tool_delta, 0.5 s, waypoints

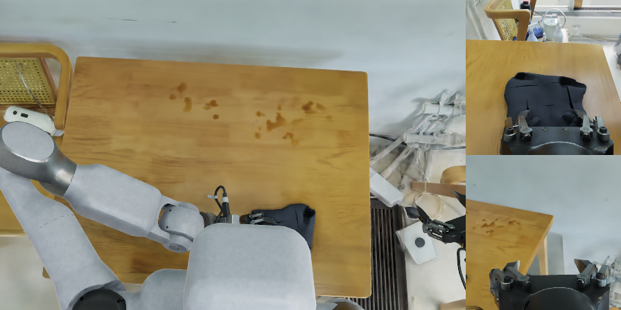R 441 1232 295, -28 58 77, 94 1 33, 88. L 108 1393 236, 74 67 3, 3 1 -100, 64. Camera 1414, 0 95 31, 100 0 0

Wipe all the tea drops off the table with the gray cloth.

L533522536499499499493
